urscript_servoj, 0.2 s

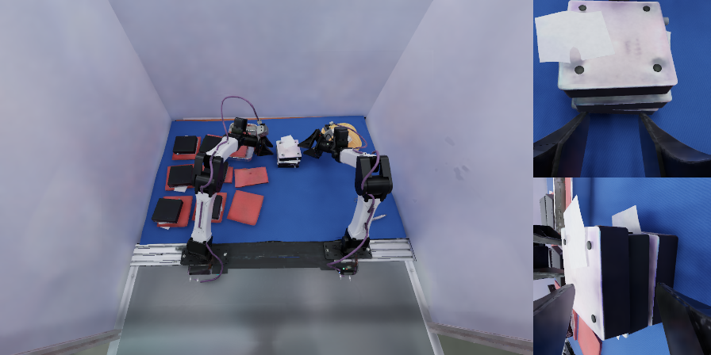R joints 1 118 72 11 -44 44, 487 -160 93, 57 71 -41, 2 -51 -86, 71. L joints -17 137 108 -16 67 39, 485 3 97, -1 -96 -28, -100 -1 6, 44. Camera -140 45 955, 47 -1 -88, -4 -100 0
servoj([0.0210, 2.0528, 1.2540, 0.1950, -0.7727, 0.7689]) # right
rq_move(45) # right
servoj([-0.2944, 2.3950, 1.8926, -0.2812, 1.1662, 0.6856]) # left
rq_move(126) # left

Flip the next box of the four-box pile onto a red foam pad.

rq_move(44) # right
servoj([-0.3169, 2.3943, 1.8987, -0.2479, 1.1314, 0.6487]) # left
rq_move(128) # left
